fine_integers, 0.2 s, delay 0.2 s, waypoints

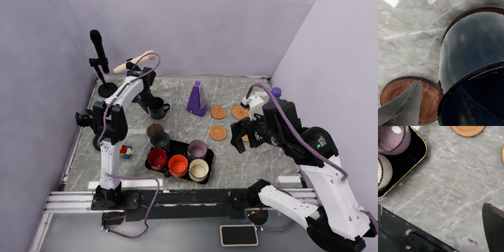R 170 -202 303, 60 36 -71, 51 -86 0, 88. L 448 196 77, 18 18 -97, 64 -77 -2, 29. Camera -124 7 858, 51 -3 -86, -2 -100 2
16997,-20232,30303,-26376,-7206,-10787,8845,44772,19552,7723,-28379,-10193,-3476,2948

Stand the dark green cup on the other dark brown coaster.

16937,-20282,30358,-26337,-7161,-10811,8900,44886,19391,13603,-28843,-10612,-5243,2998
